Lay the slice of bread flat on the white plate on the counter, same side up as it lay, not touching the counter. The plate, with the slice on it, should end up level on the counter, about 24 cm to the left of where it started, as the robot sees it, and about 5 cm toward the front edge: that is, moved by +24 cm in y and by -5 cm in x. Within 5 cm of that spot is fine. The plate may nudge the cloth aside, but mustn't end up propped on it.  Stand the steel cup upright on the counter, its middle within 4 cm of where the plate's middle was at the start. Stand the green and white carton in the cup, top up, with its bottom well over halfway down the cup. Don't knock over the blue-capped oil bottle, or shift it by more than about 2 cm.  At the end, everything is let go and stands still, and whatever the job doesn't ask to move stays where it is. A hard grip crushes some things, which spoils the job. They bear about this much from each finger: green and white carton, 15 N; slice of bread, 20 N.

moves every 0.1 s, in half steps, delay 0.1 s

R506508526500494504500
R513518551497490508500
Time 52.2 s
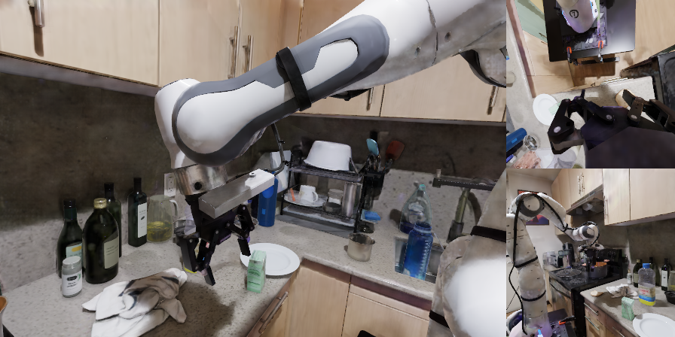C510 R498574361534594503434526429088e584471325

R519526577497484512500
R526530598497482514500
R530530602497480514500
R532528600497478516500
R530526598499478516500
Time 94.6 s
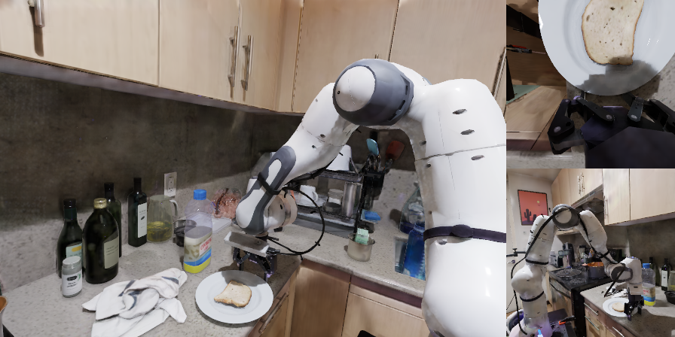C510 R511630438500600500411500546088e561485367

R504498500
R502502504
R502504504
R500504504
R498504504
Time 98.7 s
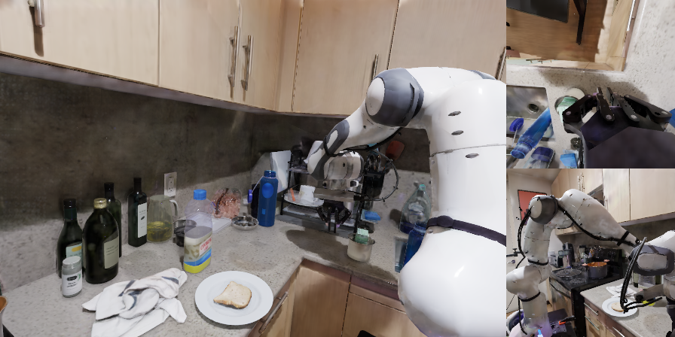C510 R590599483508600499411508545018e583485374

R569490549494494502500
R561494546494494502500
R549498543494494504500
R538498538494496504500
R522498529496496506500
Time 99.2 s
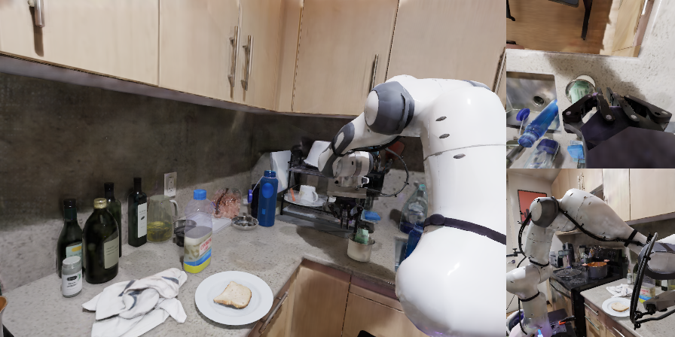C510 R604598490511599498411511544018e586488379

R514498525496496506500
R509496521495496508500
R507496518495496508500
R507496516495496508500
R507496516496496506500
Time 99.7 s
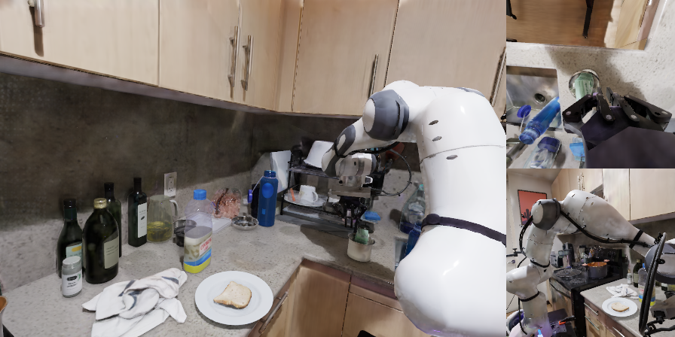C510 R609598493511599497411511544018e587491383

R505496514496496506500
R505496514498496506500
R501496512497496508500
R495496508497496508500
R492496505495496508500
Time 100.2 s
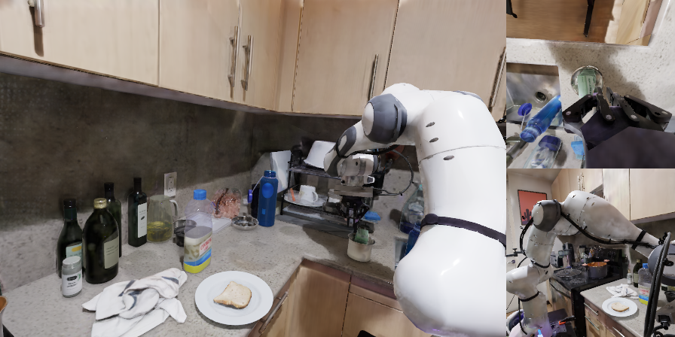C510 R611598495511599497411511544018e588492384

R488496505495496508500
R488496505496496506500
R488496503498496506500
R490496503498496506500
R494498502
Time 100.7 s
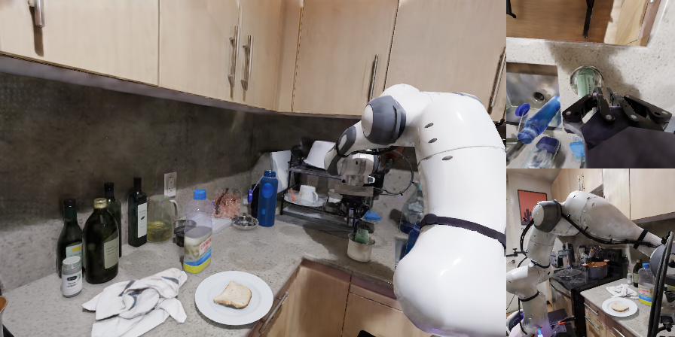C510 R611598495509600497410509543018e588493385

R496498502
hold
hold
hold
hold
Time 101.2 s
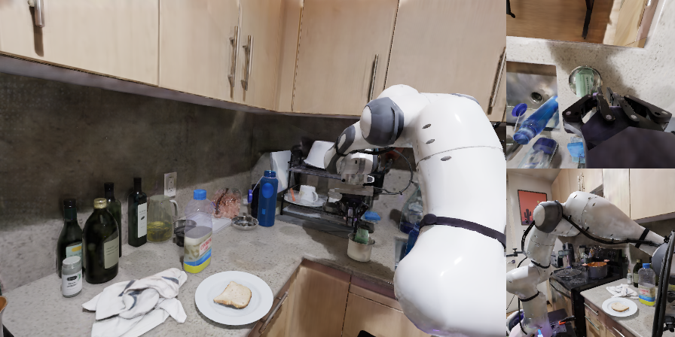C510 R610598496507600496409508542018e588493385

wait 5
R494514496
R490528495
R492550493
R496568496
R500572498
R502568500
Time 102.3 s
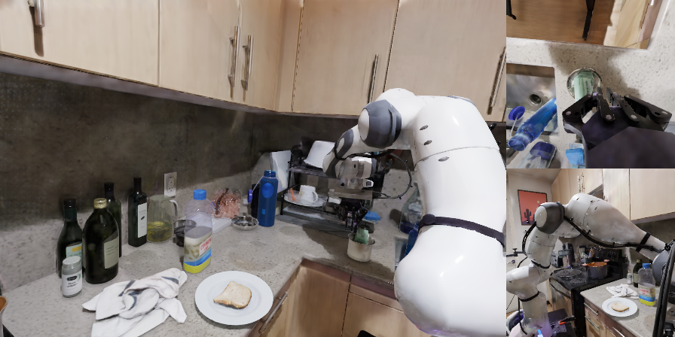C510 R610605495508600494410509542018e587495387

R500548502
R500530504
R500518504
R500512504
R498508502506502500482
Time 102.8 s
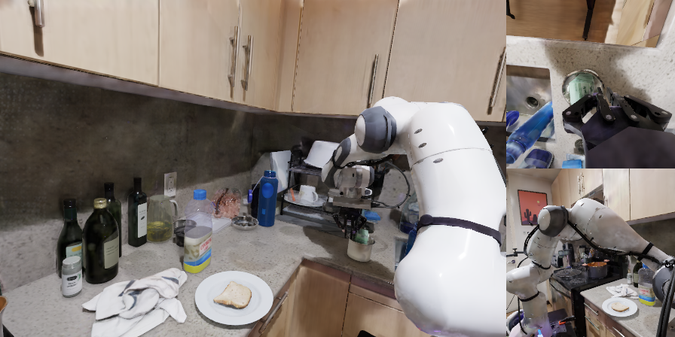C510 R610611495508599494410510542018e587497389

R498508502506500500482
R498506502504500500485
R498506500504502500495
R498506500
R498506500
R498506500
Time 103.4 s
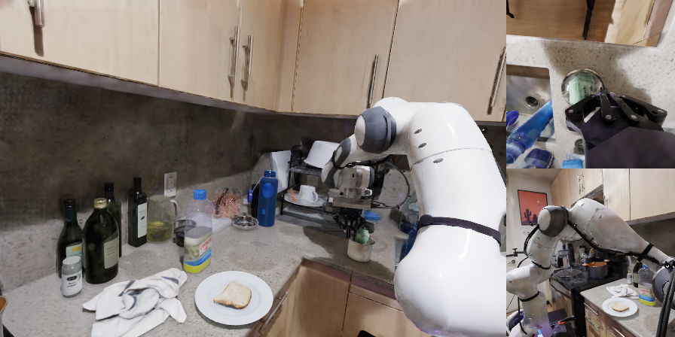C510 R610611495508600494410510542005e587497389

R498506498
R498506496
R496506494
R488486493
R480468493
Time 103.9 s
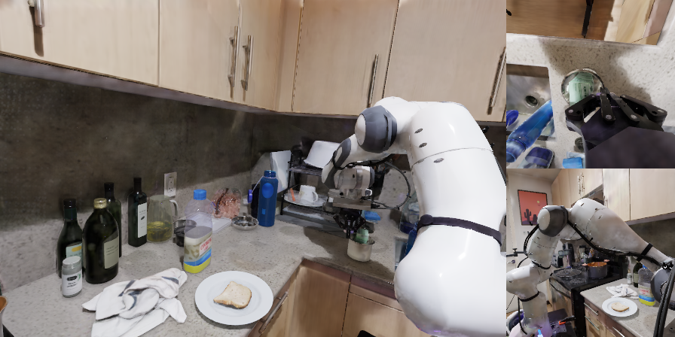C510 R610611495508600496410509542005e587497389

R454460491
R432454492
R412456490
R403460488
R409468486
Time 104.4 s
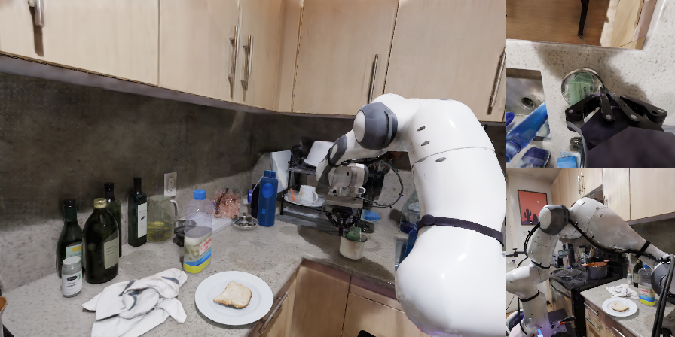C510 R598609496506600498410507543005e584496388

R413472484
R417474485496500496496
R425474485496498496496
R423472485496498494496
R421470483496500494496
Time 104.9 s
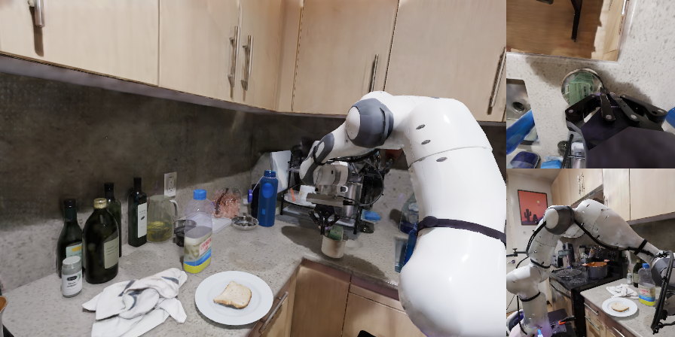C510 R580609495505600498410505543005e579495386

R425470483496500494496
R423470479496500494496
R423470475495498492496
R430470473495498492496
R428470469497500492496
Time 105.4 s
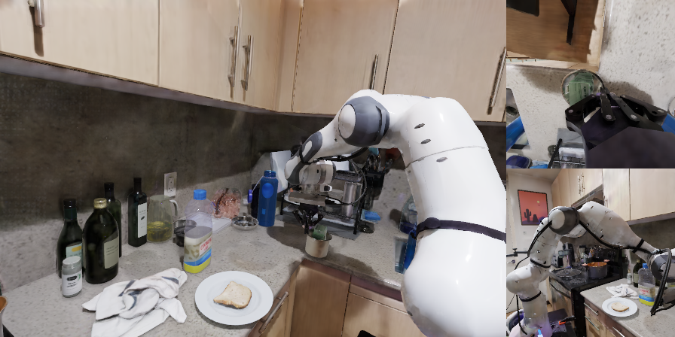C510 R562609493505600497410505542005e574495385

R428470467497500492496
R434470468497500492496
R432470462497500492496
R431472457497500492496
R437472456497498492496
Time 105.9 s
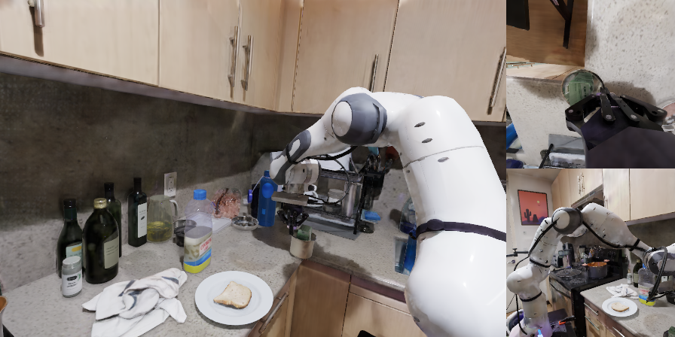C510 R546609488505600497410505543005e569494383

R435470454497498492496
R435470452497498492496
R441470452499500492496
R439470450499500492496
R437470450499500492496
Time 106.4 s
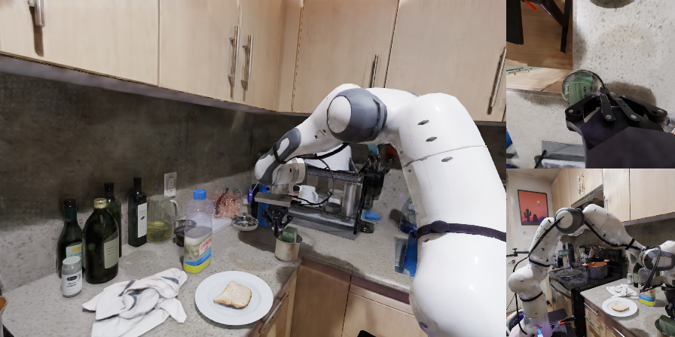C510 R532609482505600497410506543005e565493380

R441470454499500492496
R448476461499500492496
R460482467499500492496
R472486474499498492496
R481486481501498492496
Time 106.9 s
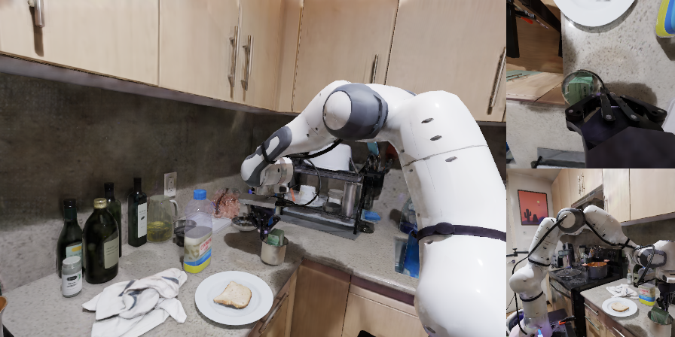C510 R518609473504600496410506543005e562492377

R491490487501498492496
R498494494501500492496
R502496500503500492496
R502500504503500492496
R500500506503498492496
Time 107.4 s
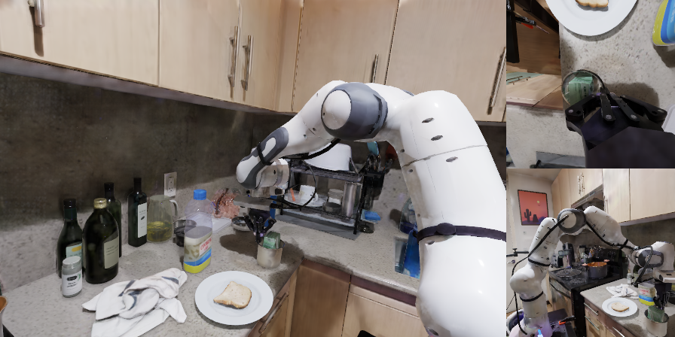C510 R515611471505600495410507543005e561492377

R499504508503498492496
R501508508502498494496
R501506508502500494496
R501506510502500494496
R503506508502498494496
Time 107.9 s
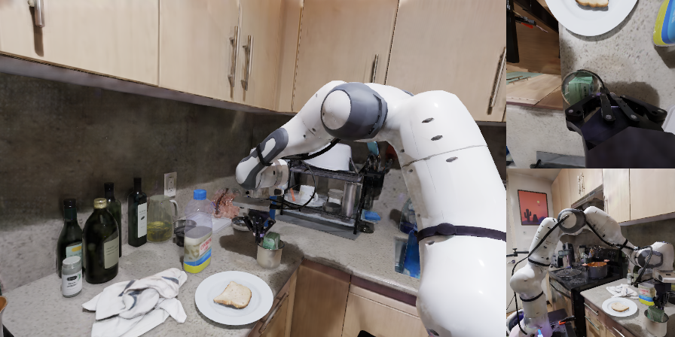C510 R515611470505600495410507543005e560492377

R503506508502498494496
R503506508502498494496
R503506508502498494496
R503506508
R503504508
R503504510
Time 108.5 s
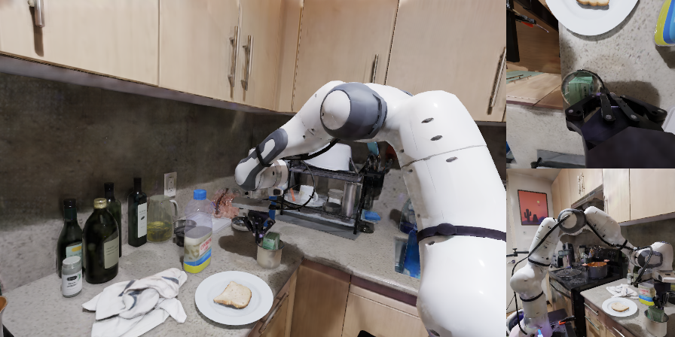C510 R515611470507600496410508542005e560492377

R503504510
R503504508
R503504508
R504504506
R502504504
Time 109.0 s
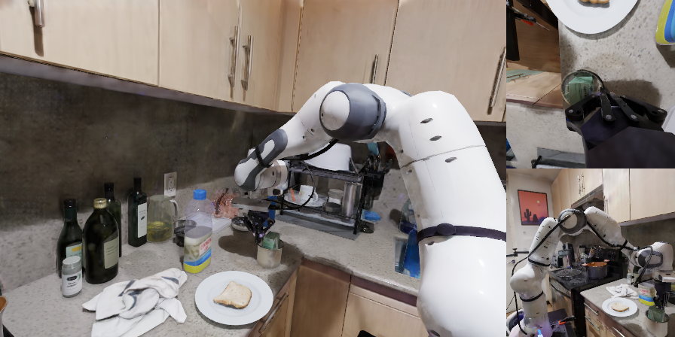C510 R515611471508600497410508542005e560493377

R502504502
R502504502
R502504502
R502504502
R502504502
R502504502
R502504502
R502504502
R502504502
R502502502498502500514
R502502502498502500510
R502502502498500500509
R498494502
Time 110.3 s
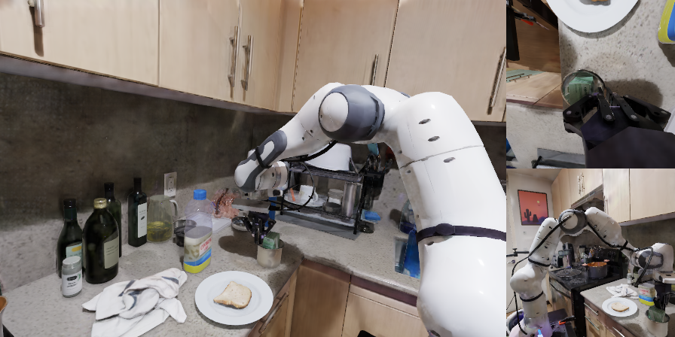C510 R516613471509600496410509542016e559493378

R496486502
R498486498
R500488496
R500490494
R501492492
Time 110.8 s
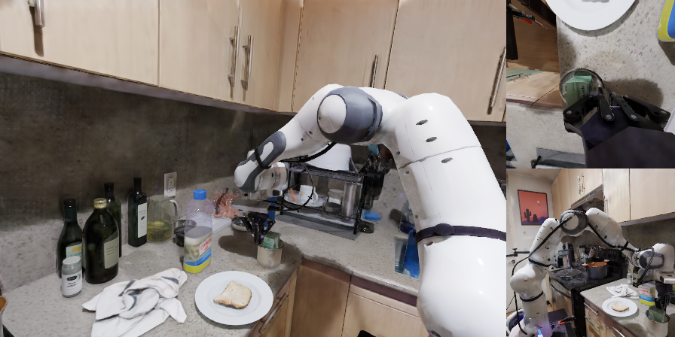C510 R515612472508600497410509542014e559494378

R503492492
R503492492
R503492492
R498468494
R496448496
R492412497500500500540
R490384501500500502540
R488384501500500500540
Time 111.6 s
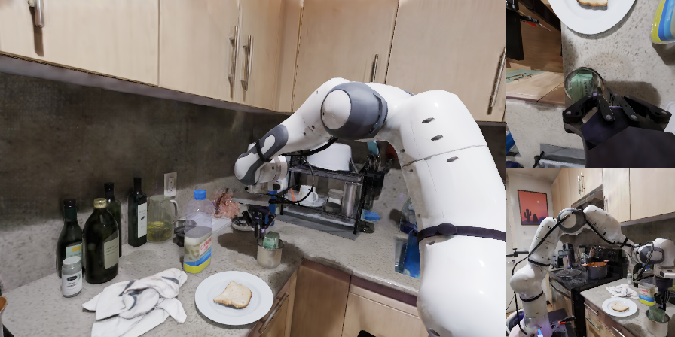C510 R515602472508600496410509543027e561491376

R488394501500500500540
R490436499500498500540
R492474499500498500540
R494502500500498500532
R494512500500498500522
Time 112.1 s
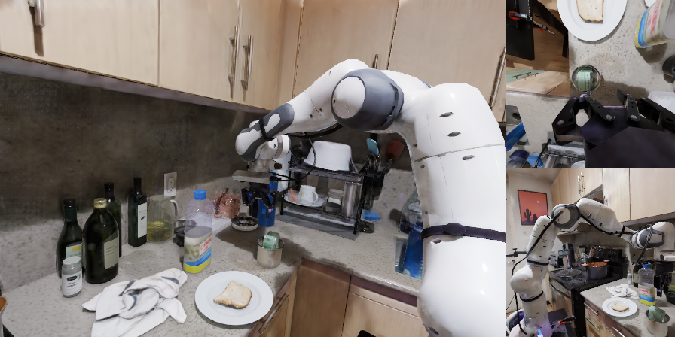C510 R514587472508600496410508543075e563488372

R494514502500498500512
R494514502
R494514502
R494512502
R496508504
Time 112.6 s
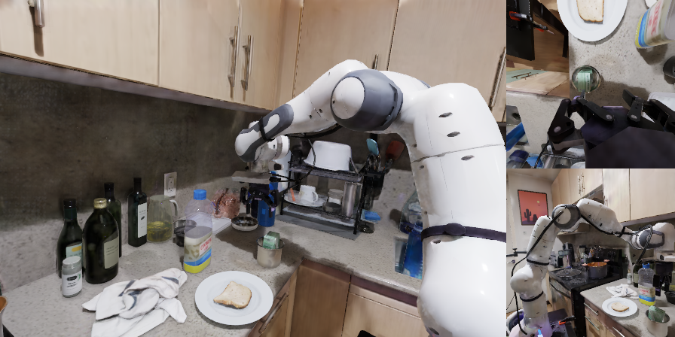C510 R514589472508600496410509542088e563488372

R498502506
R498498506
R498498506
R500498506
R500498504
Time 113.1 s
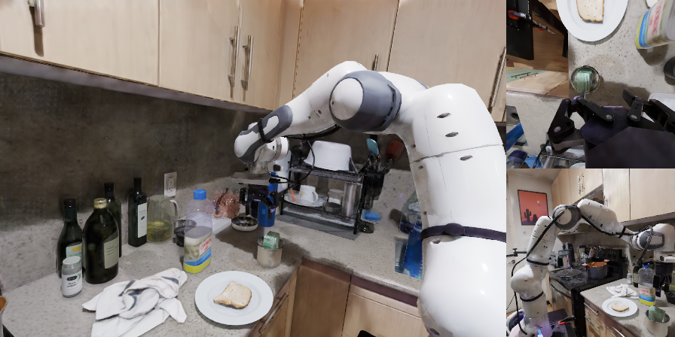C510 R513589472508600496410509542088e562488372

hold
hold
hold
hold
hold
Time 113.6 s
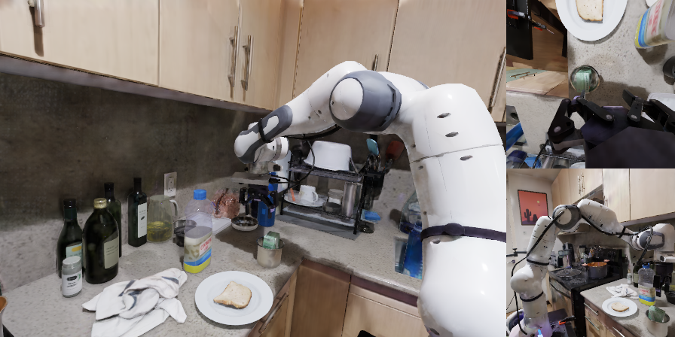C510 R513589472508600496410508542088e562488372

hold
hold
hold
hold
hold
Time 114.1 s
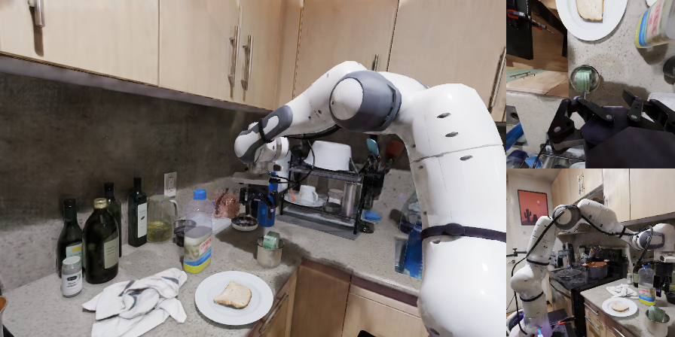C510 R513589472508600497410508542088e563488372

hold
hold
hold
hold
hold
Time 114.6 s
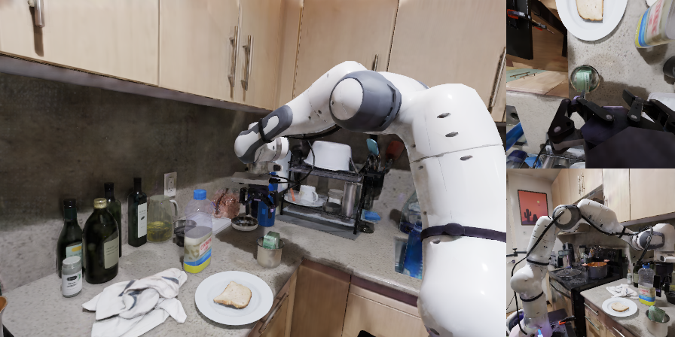C510 R513589472508600497410508542088e563488372

done
